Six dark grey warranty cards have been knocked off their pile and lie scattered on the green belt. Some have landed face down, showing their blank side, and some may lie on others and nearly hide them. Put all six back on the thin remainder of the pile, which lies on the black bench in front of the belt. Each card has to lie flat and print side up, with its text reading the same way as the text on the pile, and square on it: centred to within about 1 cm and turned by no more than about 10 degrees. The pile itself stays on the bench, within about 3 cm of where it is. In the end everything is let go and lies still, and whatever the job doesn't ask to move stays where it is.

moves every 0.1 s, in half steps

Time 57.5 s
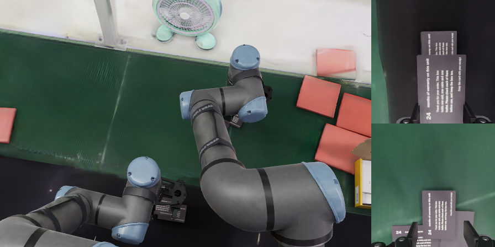C567 R540842406499600497454497411060 L479840329500600500485500401053

R517576490491502504500 L557570493
R514564492494500502500 L544560496
R509550496 L532550497
R509534499 L519534499
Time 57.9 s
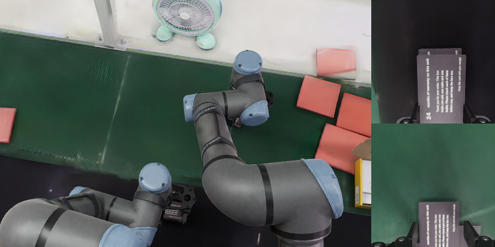C567 R542849405498600494454494411060 L484847328500600500485500401053

R506522501 L512522499
R504512502 L506512501500498500519
R504506502 L504506502500498500519
R503504500 L502486503500498500519
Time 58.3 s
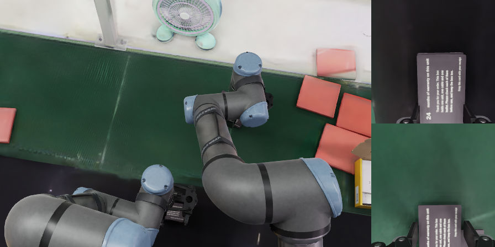C567 R542851405498600494454494411060 L485849328500600500485500401054

L502468503500500500519
L501448502500500500517
L502432503
L501434502
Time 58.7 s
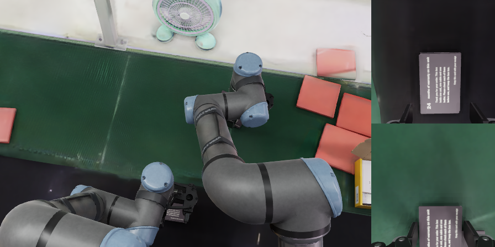C567 R542852405498600494454494411060 L485846328500600500486499401071

L501442502
L501458502
L501472502
L500482503
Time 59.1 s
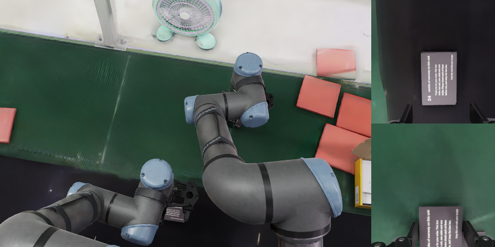C567 R543852405498600494454494411060 L486839328500600500485499401071

L500488503
L500492503
L500496503
hold
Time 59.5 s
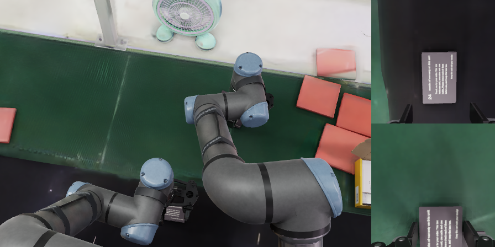C567 R543852405498600494454494411060 L486838328500600500485500401071

hold
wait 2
R498500501498500501494
R498500501498500501494
R500500500498500501489
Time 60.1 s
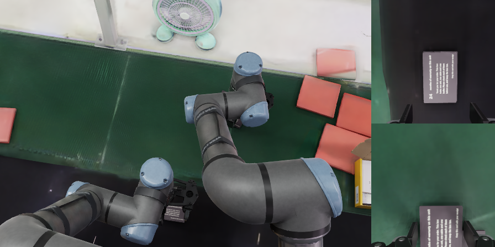C567 R542851405498600494454494411057 L486838329500600500485500401071

R500502500500500500489
R502502499500500500495
R502502499500500500495
hold
